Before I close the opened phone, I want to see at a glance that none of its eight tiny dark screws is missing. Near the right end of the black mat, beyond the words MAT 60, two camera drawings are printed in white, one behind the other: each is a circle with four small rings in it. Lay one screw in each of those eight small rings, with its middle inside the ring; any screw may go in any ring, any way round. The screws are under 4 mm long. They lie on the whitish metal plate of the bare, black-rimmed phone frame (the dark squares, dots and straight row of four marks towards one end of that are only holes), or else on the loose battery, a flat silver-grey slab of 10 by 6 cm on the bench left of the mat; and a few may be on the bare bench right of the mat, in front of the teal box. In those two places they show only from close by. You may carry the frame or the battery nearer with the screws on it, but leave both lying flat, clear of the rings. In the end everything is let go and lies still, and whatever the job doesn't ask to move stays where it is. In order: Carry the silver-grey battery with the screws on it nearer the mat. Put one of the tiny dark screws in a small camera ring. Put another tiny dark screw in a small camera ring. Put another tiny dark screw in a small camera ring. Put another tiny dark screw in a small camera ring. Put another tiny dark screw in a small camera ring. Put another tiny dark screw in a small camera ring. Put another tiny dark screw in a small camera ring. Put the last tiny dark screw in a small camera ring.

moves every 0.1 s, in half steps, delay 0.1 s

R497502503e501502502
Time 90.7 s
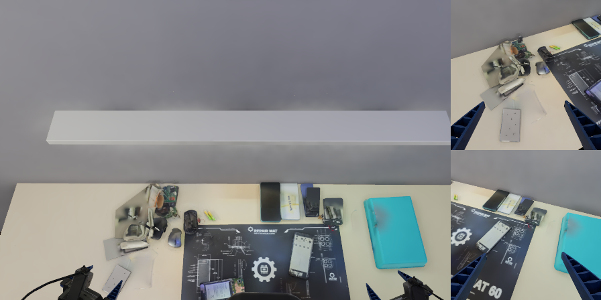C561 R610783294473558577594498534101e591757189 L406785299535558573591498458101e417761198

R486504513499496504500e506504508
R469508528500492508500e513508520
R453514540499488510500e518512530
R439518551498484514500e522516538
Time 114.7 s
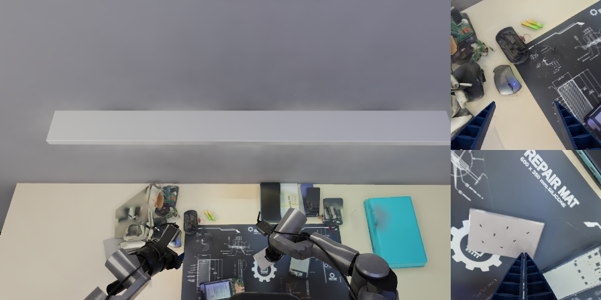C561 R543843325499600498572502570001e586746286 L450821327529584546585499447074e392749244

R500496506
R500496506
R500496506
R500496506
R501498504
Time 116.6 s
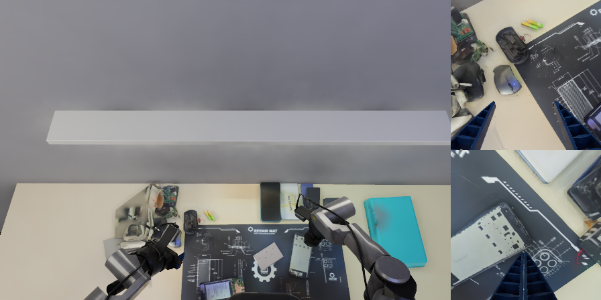C561 R580842338499600499571501571001e594742284 L450821327529584546585499447074e392749244

R536524511
R512524503
R501518498
R495512496
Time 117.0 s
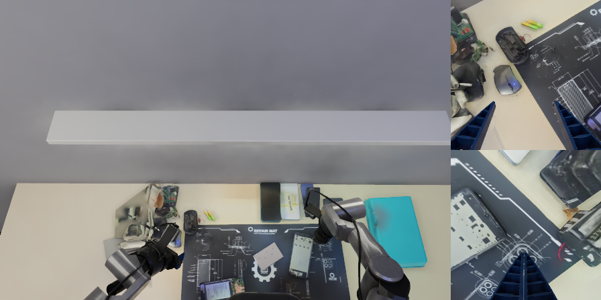C561 R587846340499600499572501570001e591743285 L450821327529584546585499447074e392749244

R497510497
R499506498
R497504497
R497504497
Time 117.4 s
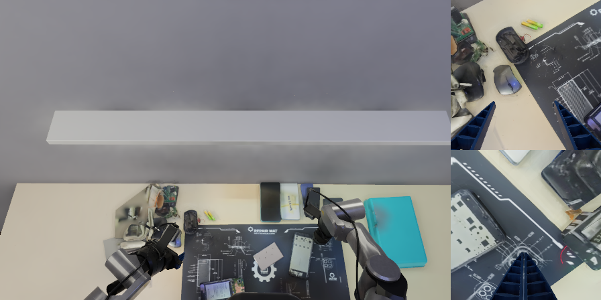C561 R587847340499600499572501570001e590744285 L450821327529584546585499447074e392749244

R497504497
R497504497
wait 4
R500500500500500500509
R500500500500500500509
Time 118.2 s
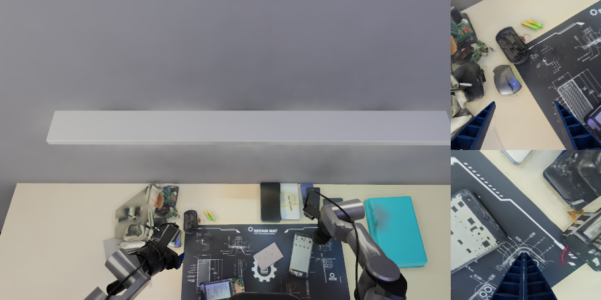C561 R586847340499600499572501570002e590744285 L450821327529584546585499447074e392749244

R500492500500500500507
R500484500
R491476495
R481472492
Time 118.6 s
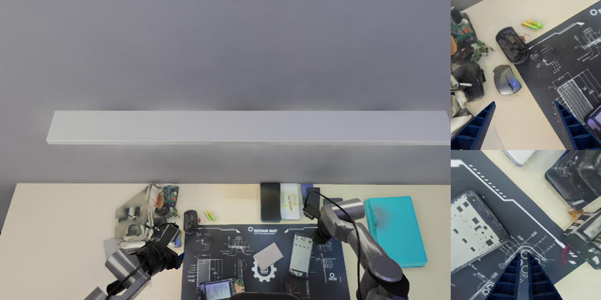C561 R585845340499600499572502569009e592743284 L450821327529584546585499447074e392749244

R457482483
R442492477
R420498466
R413498462
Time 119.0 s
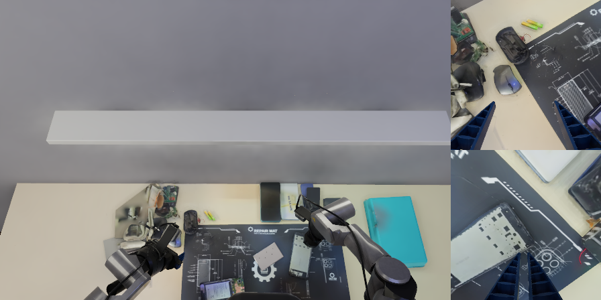C561 R575842336499600500573501569009e595742283 L450821327529584546585499447074e392749244

R402500459
R397500459
R397498459
R402496465
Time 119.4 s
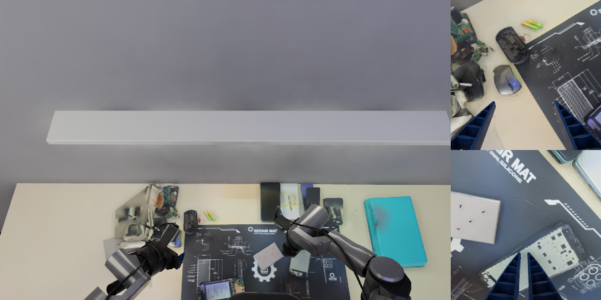C561 R556843328499600499573501569009e592744284 L450821327529584546585499447074e392749244

R413498468
R424500474
R447504480
R466506488
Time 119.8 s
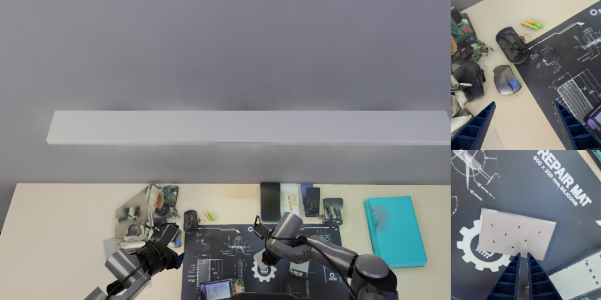C561 R539843321499600499572502569009e586747286 L450821327529584546585499447074e392749244

R487508496
R498510499e491494508
R504508501e496490507
R505500506
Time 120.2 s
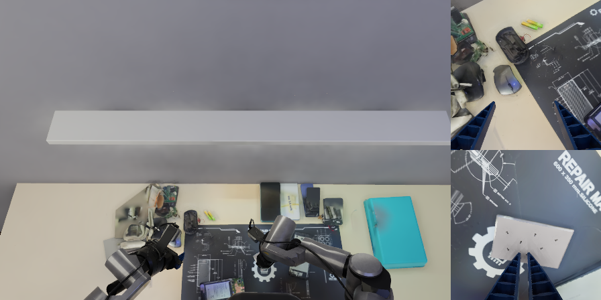C561 R535845320498600499572502570009e583747287 L450821327529584546585499447074e392749244

R505498506
R503498503
R503498503
R503498503
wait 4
R500504500
R499506502
R500506500
